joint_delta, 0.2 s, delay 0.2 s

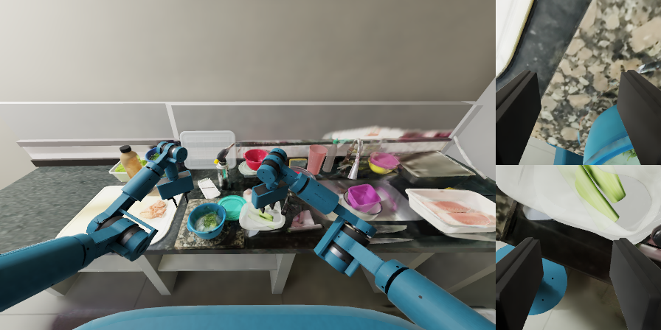R joints 158 -106 36 64 41 -109 -144, 540 -92 191, 16 1 -99, 42 -91 5, 38. L joints -140 -96 117 -62 -17 109 -59, 621 312 138, 0 0 -100, 51 -86 0, 43. Torso joints 414. Base. Camera 57 3 763, 81 -1 -58, -1 -100 1

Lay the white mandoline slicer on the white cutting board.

R500500500500500500500499 L500500500500500500500501 B511500500
